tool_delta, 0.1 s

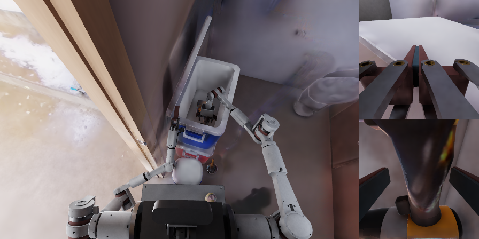R 166 1198 605, 1 100 -1, 97 -1 -23, 78. L -28 818 485, 15 -54 83, 17 84 52, 0. Camera 1716, -2 89 46, 100 2 0

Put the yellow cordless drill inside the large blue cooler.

R501501503500500500461 L500500500500500500500
